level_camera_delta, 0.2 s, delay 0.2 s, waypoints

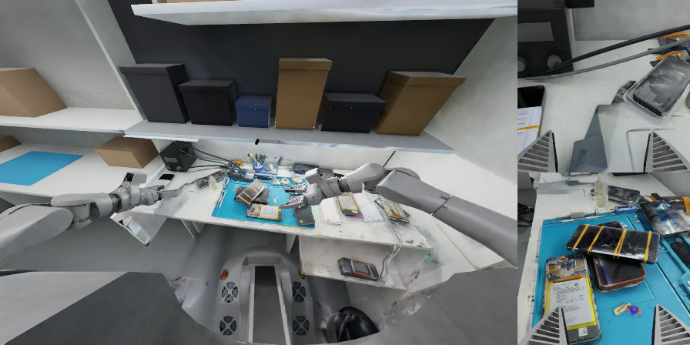R 119 534 424, -73 63 26, 34 0 94, 90. L -437 534 481, 19 61 77, 97 1 -25, 93. Base. Camera 590, 0 66 75, 100 1 0

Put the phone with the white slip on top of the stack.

R500500500500500500501 L445499513500500500501
